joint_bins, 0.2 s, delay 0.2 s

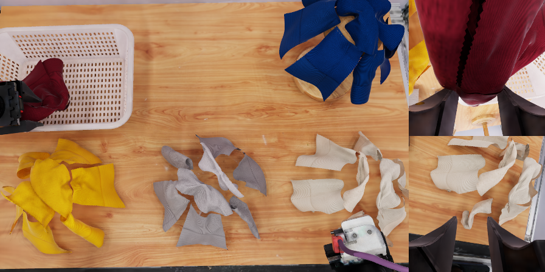R joints 72 36 44 -77 53 36, 142 -263 187, 82 -4 -58, 23 -89 39, 38. L joints 12 108 100 -70 1 -85, 399 352 165, 19 2 -98, 97 13 19, 45. Camera 149 1 823, 28 0 -96, -2 -100 0

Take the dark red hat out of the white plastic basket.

77 122 115 183 56 40 111 116 127 156 115 137 145 1
